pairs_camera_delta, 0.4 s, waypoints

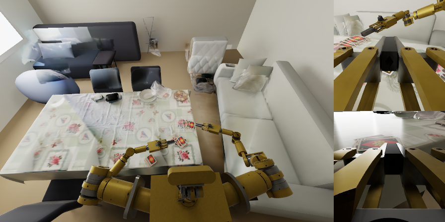R 317 143 1387, -86 -19 48, 46 -70 54, 0. L 55 277 1192, 95 -16 27, 30 75 -60, 0. Camera 1201, -1 -62 -79

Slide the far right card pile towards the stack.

R: position x=-3 y=+1 z=+1 rotation rx=-0.1 ry=-0.2 rz=+0.0
